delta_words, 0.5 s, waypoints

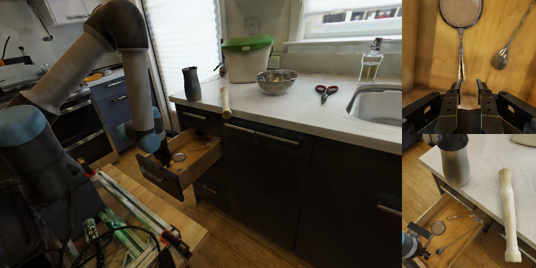R -266 611 787, 0 100 0, 87 0 -49, 22. Camera 367, -7 51 86, 99 14 0

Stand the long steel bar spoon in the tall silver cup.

R right 109 down 25 away 35 tipaway 17 cw 24 tipright 16
